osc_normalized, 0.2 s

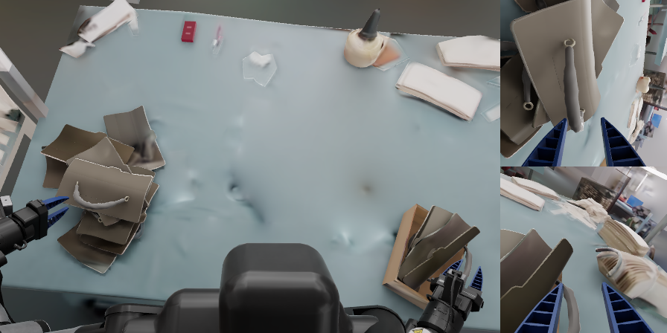R 183 -597 211, 74 -65 -18, -51 -71 48, 39. L 360 530 218, 66 -47 -58, 53 -26 81, 34. Camera 13 16 1252, 41 -1 -91, 0 -100 1

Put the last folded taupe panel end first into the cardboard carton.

[-0.027, 0.023, 0.113, 0.000, 0.000, 0.000, 0.23, 0.000, 0.000, 0.000, 0.000, 0.000, 0.000, 0.33]
